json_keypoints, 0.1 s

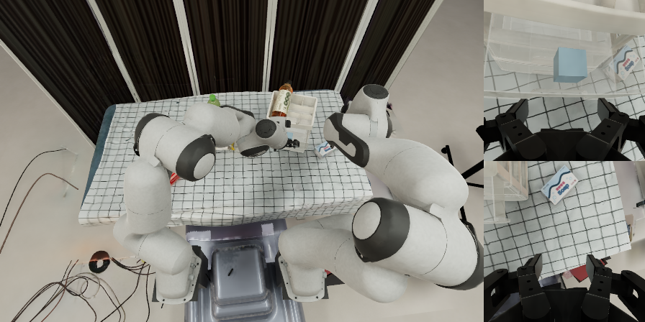R 382 -417 268, 10 -3 -99, -27 -96 0, 53. L 474 -215 154, 38 -34 -86, -27 -93 25, 85. Camera -192 -31 1112, 52 1 -85, -1 -100 -2
{"right": {"points": [369.5, -413.9, 387.8, 391.3, -381.9, 268.4, 371.7, -452.8, 268.5]}, "left": {"points": [428.5, -174.2, 256.9, 459.7, -263.8, 166.7, 487.7, -166.4, 140.4]}}

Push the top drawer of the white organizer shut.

{"right": {"points": [369.4, -413.7, 387.7, 391.2, -381.7, 268.3, 371.6, -452.7, 268.4]}, "left": {"points": [456.4, -182.0, 258.0, 487.6, -271.5, 167.6, 515.6, -173.8, 141.4]}}
